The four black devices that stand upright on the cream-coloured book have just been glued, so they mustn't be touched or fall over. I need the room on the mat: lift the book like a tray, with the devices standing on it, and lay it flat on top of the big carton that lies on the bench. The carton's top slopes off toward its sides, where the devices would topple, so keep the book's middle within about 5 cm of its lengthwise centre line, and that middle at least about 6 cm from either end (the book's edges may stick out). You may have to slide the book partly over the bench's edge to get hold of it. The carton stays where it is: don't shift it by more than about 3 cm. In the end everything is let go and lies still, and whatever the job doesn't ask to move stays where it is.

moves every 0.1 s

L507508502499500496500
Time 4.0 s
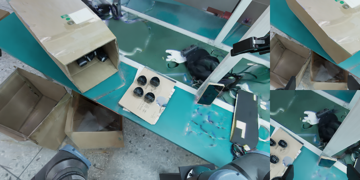C562 R586591330498589546600498508088 L401587318497587549600499508087

L527531507498500486500
L559564511494500470500
L598597511489499452500
L588585509489499458500
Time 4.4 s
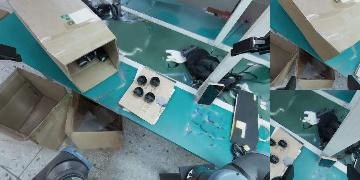C562 R586591330498589546600498508088 L413599321515588546597479508087

L618600499482496446500
L591573496485496459500
L621585482476493447500
L595563482480494459500
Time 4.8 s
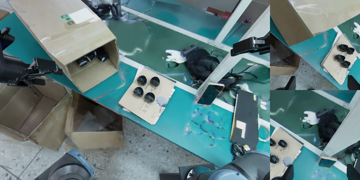C562 R586591330498589546600498508088 L438620320548581535582445517087

L624573465469491447500
L595553470475492459500
L618559453463489450500
L590542461470491462500
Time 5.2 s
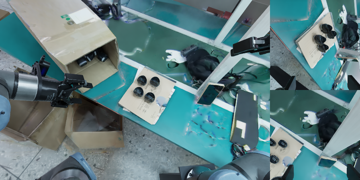C562 R586591330498589546600498508088 L464635312574564522554424537087

L606545445459489456500
L610544432451487454500
L588534443458489463500
L584531438454489464500
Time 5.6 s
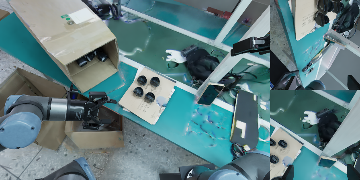C562 R586591330498589546600498508088 L486645300590542512525427564087

L570525442457490470500
L556520451464492476500
L538514464474494483500
L523508478484496490500
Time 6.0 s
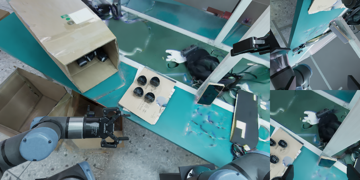C562 R586591330498589546600498508088 L503651287597523509504450587087

L512504488491498495500
L506502494496499498500
L503501497
hold
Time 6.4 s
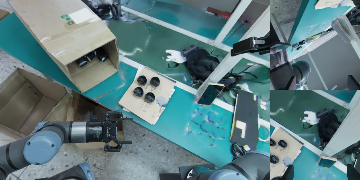C562 R586591330498589546600498508088 L505651284598520509501455589087

hold
hold
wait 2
R497501501499501501500
R489506505497503502500
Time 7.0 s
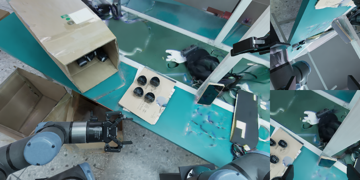C562 R586591330498589546600498507088 L505652284598520509501455589087

R476512510494506504500
R461519515491510505500
R446526518488513506500
R434532519486516506500
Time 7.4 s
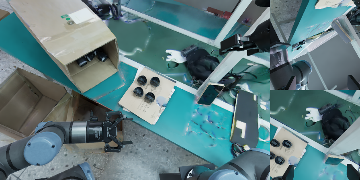C562 R578595333498592540600502500088 L505652284598520509501455589087

R425537518484519505500
R421539515484520504500
R421539510485521502500
R426537506486520501500
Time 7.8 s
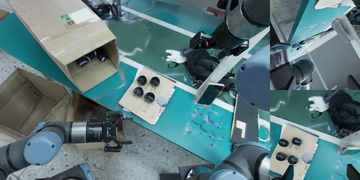C562 R563603337499596529599505486088 L505651284598520509501455589087

R436532502489517500500
R451524500492513499500
R468516499495508499500
R481509499497505499500
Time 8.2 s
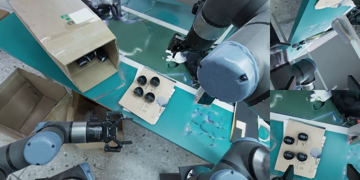C562 R548611338503598520596503472088 L505651284598520509501455589087

R490504500
R495502500
R497500501
hold
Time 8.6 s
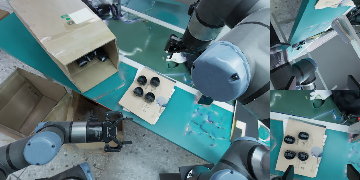C562 R546612338504598519595502470088 L505651284598520509501455589087

hold
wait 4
R499503503
R495511515498502501500
R490524532497504501500
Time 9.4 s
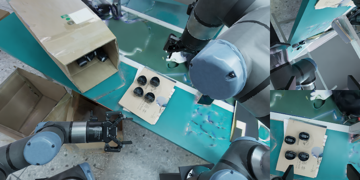C562 R545613339504598519595502470088 L505651284598520509501455589087

R485541553494507501500
R484561572493510502500
R486580587491512502500
R492599596490513503500
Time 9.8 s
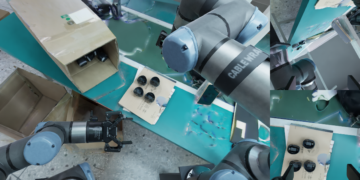C562 R541625354504599513593501463088 L505651284598520509501455589087

R497581576492511502500
R504591575492511503500
R511596570492511503500
R516601568492511503500
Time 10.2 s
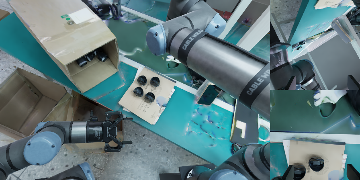C562 R541644371503600506589501455088 L505651284598520509501455589087

R519597560493510503500
R517579546495508502500
R513555530497505502500
R509533517498503501500
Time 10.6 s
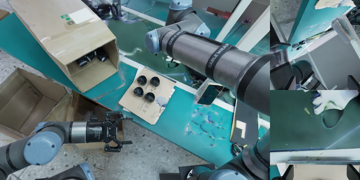C562 R545667385501600501585500448088 L505651284598520509501455589087

R505518508
R503509504
R502504502
R501502501
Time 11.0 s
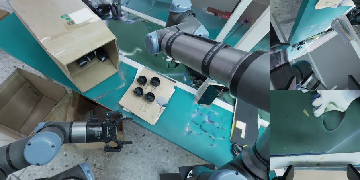C562 R546670387500600500585500447088 L505651284598520509501455589087

hold
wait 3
R500504500 L501503504495497496500
R500509499 L503505508490494492500
R500514499 L506507511485491488500
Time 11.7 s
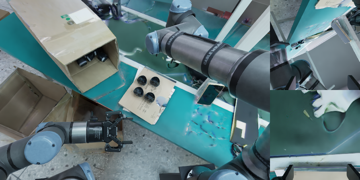C562 R546670387500600500585500447088 L505652285598519510500456590087

R500518498 L508508514482489485500
R500520498 L511508515481488484500
R500521499 L513508516481487484500
R500521499 L514508515481487485500
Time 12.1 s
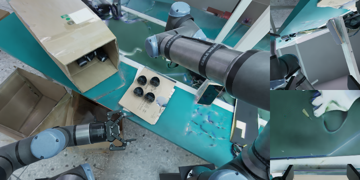C562 R546674387500600500585500447088 L507653288598509517487471595087

R500521499 L515508515481486486500
R500521498 L515509515480486487500
R500521498 L515510514480486488500
R500520498 L514512514480486489500
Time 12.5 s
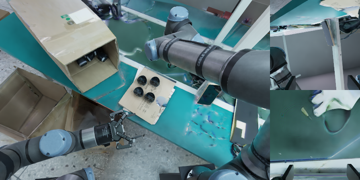C562 R546680387500600500585500447088 L512656292596500529472491595087

R500520498 L514513513480486489500
R500520498 L513515512480486490500
R500520498 L512516511480486490500
R500519498 L511518510480486491500
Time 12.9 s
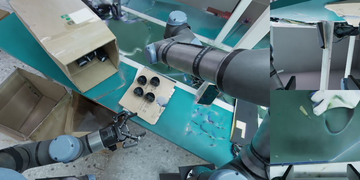C562 R546683387500600500585500447088 L514658295592498538462507592087

R500519498 L509519509480486491500
R499519498 L508520507480485491500
R499518498 L507521506480485491500
R498518496 L505522505480485491500
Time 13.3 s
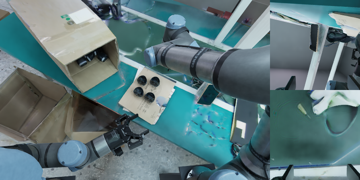C562 R546688387500600500585500447088 L517663297586499551451528583087

R497517495 L504523505481485491500
R495516492 L502523504481485490500
R494514491 L500523503481485490500
R493512489 L498523502482484489500
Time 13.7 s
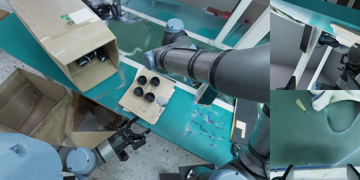C562 R546692386500600500585500447088 L518668298580501560445542572087

R492509487 L496522501482484488500
R492507486 L494522500483484487500
R492505486 L493521500484483486500
R491502486 L491520499484483485500
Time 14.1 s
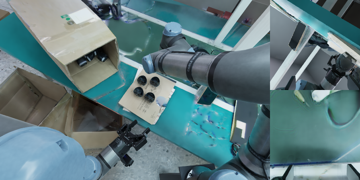C562 R544694383500600500585500447088 L517674298571503570441558557087

R491501486 L490519499485483484500
R490500484 L488518498486484482500
R489500483 L487517498487484481500
R488499481 L486516498488484479500
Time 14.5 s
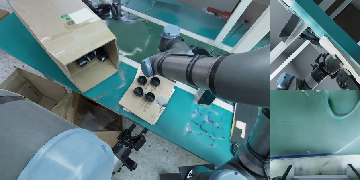C562 R542694379500600500585500447088 L514679298560504580444573539087

R488499481 L485516497488484478500
R488499480 L485515497489485477500
R487499480 L484515497490486476500
R487500479 L484515497491487476500
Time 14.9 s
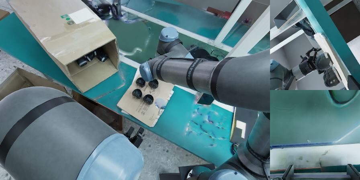C562 R539694375500600500585500447088 L510682297550501587455586524087

R487500480 L484515498492487476500
R490500484 L488512498494490481500
R491499485 L489511499495491482500
R491499486 L490511500495492482500
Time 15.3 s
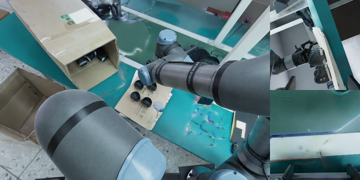C562 R536694371500600500585500447088 L507686297541499591469594516087

R492499486 L491510500496493484500
R492500486 L491510501496494484500
R492500487 L492510502497495485500
R492500488 L492509502497495485500
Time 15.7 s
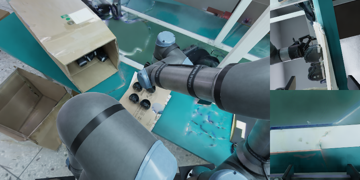C562 R535694368500600500585500447088 L504688297536497593481598511087

R493500489 L493508502498496487500
R494500490 L494508503498496488500
R494499490 L495507504498497490500
R495499491 L496506505498497491500
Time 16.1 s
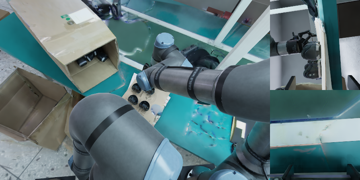C562 R533694366500600500585500447088 L503690298532495594490599509087

R495499491 L497506505499497492500
R495499492 L498505505499498493500
R496500493 L498505504499498494500
R496500494 L498504504499499495500
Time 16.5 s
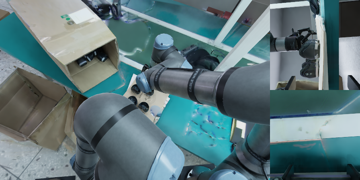C562 R532694365500600500585500447088 L502691299530494595496600507087

R497500494 L499503504499499496463
R497500494 L499502504500499497463
R497500494 L500501504500499497463
R497500495 L500501505
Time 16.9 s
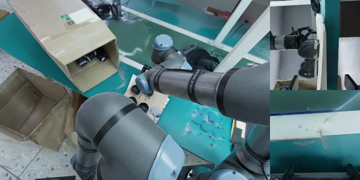C562 R532694364500600500585500447088 L502692299530494595499600507079

R497500495 L500501505500499498471
R497499495 L500501505500499498486
R497499495 L500501505
R497499495 L500501505
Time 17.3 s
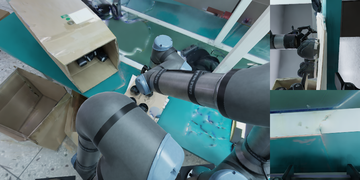C562 R531694363500600500585500447088 L502692301529493596500600507050

R497500495 L500501505
R497500495 L501501505
R497500495 L501501504500500499500
R497500495 L501501503
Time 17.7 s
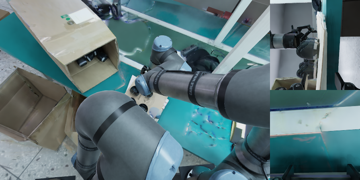C562 R531694362500600500585500447088 L501692301528493596501600507050

R498500496 L501501502
R498500497 L501501502
R499499498
R499499498
R499499498
hold
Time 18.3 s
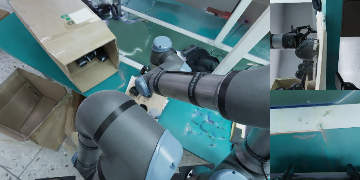C562 R530694361500600500585500447088 L502692302528493596502600507050

hold
hold
hold
hold
R501498502 L500499502500500500488
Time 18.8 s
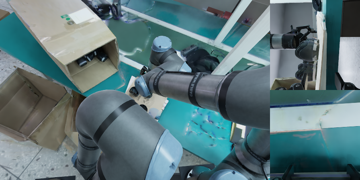C562 R530694361500600500585500447088 L502692302528493596502600507050

R502496503 L501499504500500500488
R504491506 L501499504500500500460
R505486509 L501499504500500500460
R506481509 L501498503500500499460
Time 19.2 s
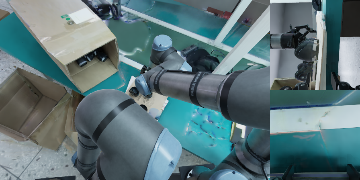C562 R531692362500600500585499447088 L502692303528493596501600507034

R507479509 L501499502500500499461
R507477506 L501499501500500499470
R508476504 L501499501500500500484
R508476502 L501497500500500500486
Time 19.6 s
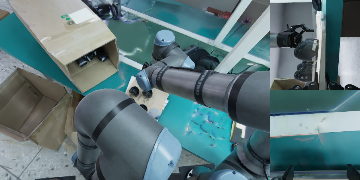C562 R532687363500600500585499447088 L502692303528493596502600507013

R508476501 L500496500500500500486
R507476501 L500494500500500500486
R507476500 L500492500
R508473500 L499488499
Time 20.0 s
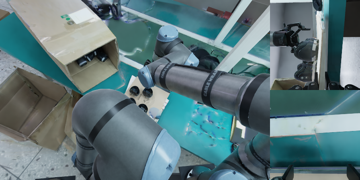C562 R534682363500600500585499447088 L502691303528493596502600507013

R509470499 L499485499
R510468499 L499482499
R510467499 L499480499
R510467499 L500480499
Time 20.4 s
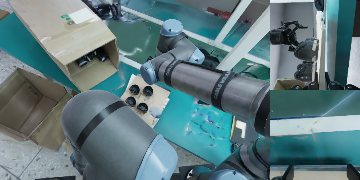C562 R536675362500600500585499447088 L502687303528493596502600507013

R509468499 L500481500
R508473499 L500484500
R507477499 L499487499
R505484500 L499491499
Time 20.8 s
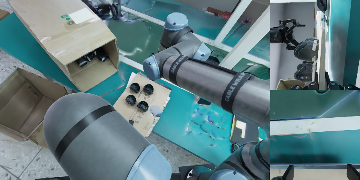C562 R538669362500600500585499447088 L502683304528493596502600507013

R504490501 L499494499
R502494501 L499497499
R501496501
R501498502
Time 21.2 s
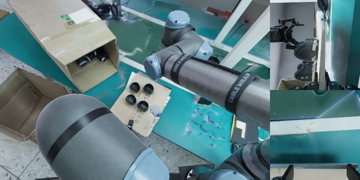C562 R539666361500600500585499447088 L502682303528493596502600507013

R501498502
R501499502
hold
hold
